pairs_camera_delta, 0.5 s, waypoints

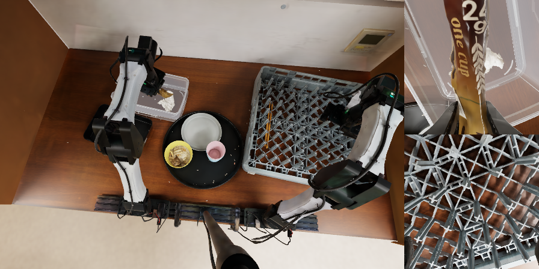R 483 -32 753, 7 20 98, 83 53 -17, 93. L -185 -183 831, 0 15 99, 49 -86 13, 20. Camera 905, 1 -33 -94

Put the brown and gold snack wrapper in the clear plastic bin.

R: grip=-1 | L: position x=-76 y=-30 z=+84 rotation rx=-3.2 ry=-4.1 rz=-15.5 grip=-20
